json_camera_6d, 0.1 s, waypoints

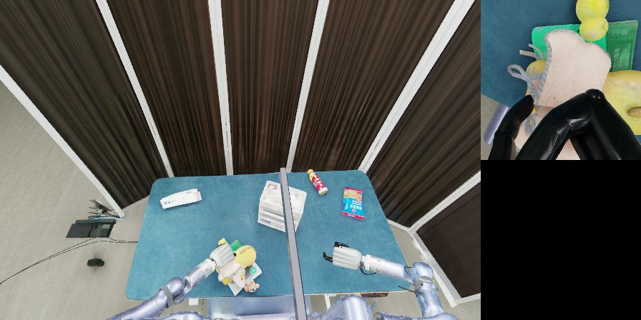R 427 412 1079, 4 33 94, -100 -1 5, 90, tips -21 76 132, -28 150 138, -33 83 83, -47 78 71, -63 78 62. L -78 463 1134, 3 63 77, 84 -44 33, 63, tips 16 85 123, 30 136 139, 35 82 82, 45 77 65, 61 80 55. Camera 1289, -3 -63 -78
{"right": {"position": [0.427, 0.412, 1.079], "rotation": [-0.024, 0.944, -0.329, -0.999, -0.009, 0.047], "gripper": 0.090, "thumb": [-0.021, 0.076, 0.132], "index": [-0.028, 0.150, 0.138], "middle": [-0.033, 0.083, 0.083], "ring": [-0.047, 0.078, 0.071], "little": [-0.063, 0.078, 0.062]}, "left": {"position": [-0.078, 0.463, 1.134], "rotation": [-0.547, -0.640, 0.540, 0.837, -0.438, 0.329], "gripper": 0.063, "thumb": [0.016, 0.085, 0.123], "index": [0.030, 0.136, 0.139], "middle": [0.035, 0.082, 0.082], "ring": [0.045, 0.077, 0.065], "little": [0.061, 0.080, 0.055]}}

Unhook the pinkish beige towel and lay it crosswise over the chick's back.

{"right": {"position": [0.427, 0.412, 1.079], "rotation": [-0.017, 0.946, -0.325, -0.999, -0.004, 0.040], "gripper": 0.095, "thumb": [-0.021, 0.077, 0.132], "index": [-0.028, 0.150, 0.138], "middle": [-0.033, 0.083, 0.083], "ring": [-0.047, 0.078, 0.071], "little": [-0.063, 0.078, 0.062]}, "left": {"position": [-0.079, 0.448, 1.116], "rotation": [-0.549, -0.639, 0.539, 0.836, -0.439, 0.330], "gripper": 0.070, "thumb": [0.016, 0.085, 0.123], "index": [0.031, 0.135, 0.139], "middle": [0.035, 0.082, 0.082], "ring": [0.045, 0.077, 0.065], "little": [0.061, 0.080, 0.055]}}
